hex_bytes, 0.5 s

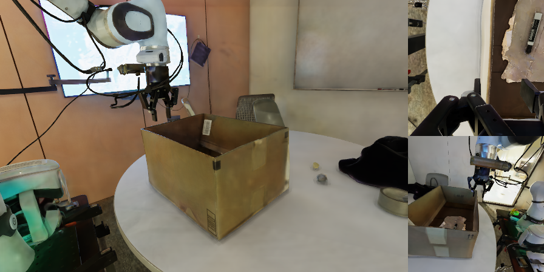R -151 133 667, -2 100 1, 74 1 67, 51. Camera 462, -2 30 95, 100 6 0

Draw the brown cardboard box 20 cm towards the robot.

7FB8068077EF7F98076B6
